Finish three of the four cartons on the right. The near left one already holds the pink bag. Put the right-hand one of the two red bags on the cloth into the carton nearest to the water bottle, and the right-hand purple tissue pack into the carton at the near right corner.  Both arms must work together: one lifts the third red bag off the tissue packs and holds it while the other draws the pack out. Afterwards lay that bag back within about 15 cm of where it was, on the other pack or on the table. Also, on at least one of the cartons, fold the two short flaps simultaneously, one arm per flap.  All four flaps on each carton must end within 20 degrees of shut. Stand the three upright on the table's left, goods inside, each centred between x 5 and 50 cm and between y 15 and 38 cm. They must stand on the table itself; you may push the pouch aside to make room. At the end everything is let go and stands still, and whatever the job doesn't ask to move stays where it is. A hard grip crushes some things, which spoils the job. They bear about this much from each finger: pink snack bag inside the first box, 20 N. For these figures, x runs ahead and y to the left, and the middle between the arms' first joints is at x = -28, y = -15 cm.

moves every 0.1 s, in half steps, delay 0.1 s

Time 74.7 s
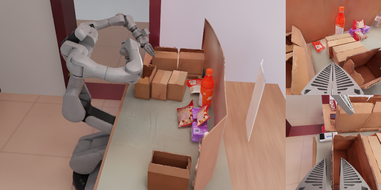C534 R488766723520581554596494474043e480708601 L518756762561569460445500416000e385695779

R506462503
R504480502e510464495
R504490502e507472493
R506496499
R500498500
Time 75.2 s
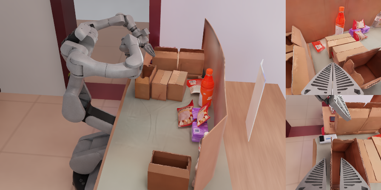C534 R489760723521581555596493474043e482701600 L518756762561569460445500416000e385695779

hold
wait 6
R528488457506508499540 L525494451499508490540
R554476414510514497540 L551488405496516482540
R570474395516518500540 L569482385485520473540
R574478392522518502540e465532351 L579480390477518466540
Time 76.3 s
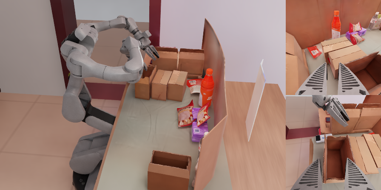C534 R495757713525578557595493468085e480703588 L524756750563563454439502420041e388698779

R576494390526520503529e436554342 L582484399477514466540
R577502390531520505512 L583488401479514470540
R574530390532520503500 L582494399483514476540
R574550390532522501500 L582494399490512479525
R562570395530526499500 L578494396494512482509
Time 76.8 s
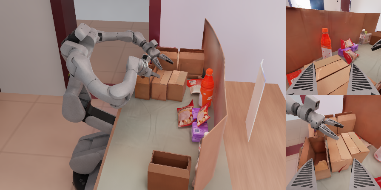C534 R513756687534560572589504455118e460716552 L543758722566538436430503429114e403710779

R562578399527530493500 L576496394498512484500
R551588405521532492500e361554454 L574494394505512487500
R543596407517534490500e379550476 L572492394507512489500
R539596408513538489500 L572488392513512493500e596518478
R537594404507540489500 L572486392517510492500e596524472
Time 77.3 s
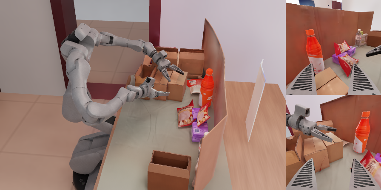C534 R530772664559540570574507433118e428729537 L559766693561536429422508438118e427713777

R532584400503540490500 L567478383520508494500
R532578396501542490500 L563480381522510498500
R530568393499542492500 L558476378526510499500
R526560393497540492500 L556472376530508499500
R525548387495540494500e462532520 L549466370534510501500
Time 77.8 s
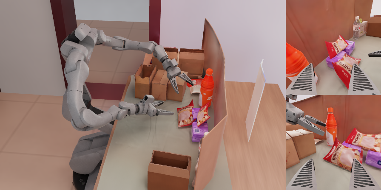C534 R541790636585531543545501411118e414737538 L571771664553553434417518448118e454717765

R523542385496540498500e466530521 L545462369536510502500
R520534381496538500500 L543456367536510502500
R522524379496538500500 L537454364538510500500
R526510375496538498500 L537454362534514499500
R526506377498538500500 L536456360528516497500
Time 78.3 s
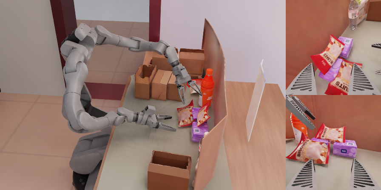C534 R547797605595530509511497401118e408742542 L578771633544576452411529465118e485706737

R525504391502534500500e484526524 L526464417516508496500
R523502409506530495500e483534534 L510470463504504496500
R502526440504522502500 L506490497
R506510457502516500500
R506500475502510498500
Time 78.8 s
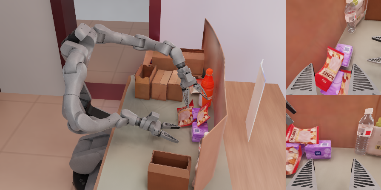C534 R553798582595528485485499401118e406746546 L582766619542580457410533472118e494694718

R503500490e491510511
R501500494
R496506498
R498502498
hold
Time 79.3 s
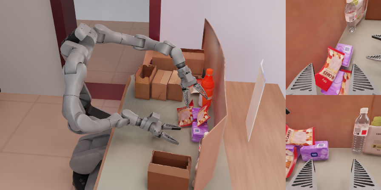C534 R553798580594528482482501402118e406748548 L582766619542580457410533472118e494694718

hold
hold
hold
hold
L520536478
L540572456
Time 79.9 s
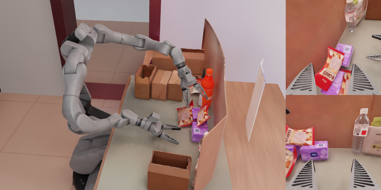C534 R553798580594528482482500402118e406748548 L583767618543580457410533473118e494694716

L534572454498500502500
L523552464
L517542472
L514540475
L491528487
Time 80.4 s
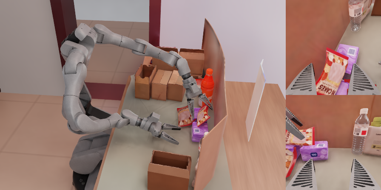C534 R553798580594528482482500402118e406748548 L591781610542580457410533472118e494696703

L468516499
L457508510
L453506513
L449508511
L449508511
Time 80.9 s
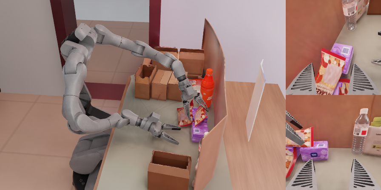C534 R553798580594528482482500402118e406748548 L583783610543579457410534473119e493702708

L465508510
L479508506
L492496501502502498500
L502484498504504496500
L504488504514512481500
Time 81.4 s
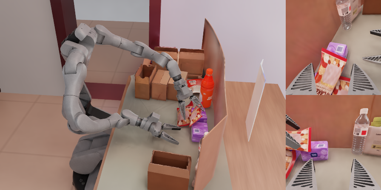C534 R553798580594528482482500402118e406748548 L577783611543579457410535474119e492705713

L503496512521520468500
L499502512523522464500
L504500516522520462500
L501500510521518468500
L503498510517516472500
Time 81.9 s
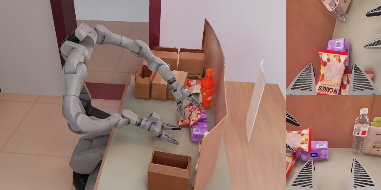C534 R553798580594528482482500402118e406748548 L577784613558573464421562499119e492704716

L505494506512512479500
L503496506509508487500
L502494502503504494500
L502494500
L502496500
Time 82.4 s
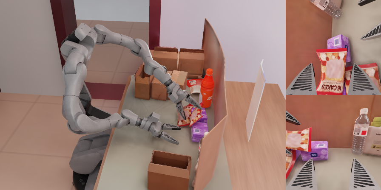C534 R553798580594528482482500402118e406748548 L577784615564568465430571511119e492704717

L502496500
L502496500
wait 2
L512508497500506498500
L524514496500510498500
L526522499
L522520496
Re485510512 L515522488
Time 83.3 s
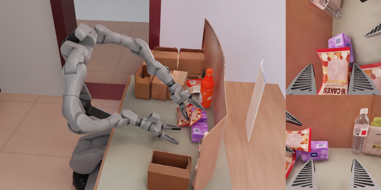C534 R553798580594528482482500402118e406748548 L582786614563567462432572513119e492704718

Re483512514 L513522489
R490514505 L505516493500500500495
L500508498500500500495
R502498498 L498506500500500502493
L498504500500500502493
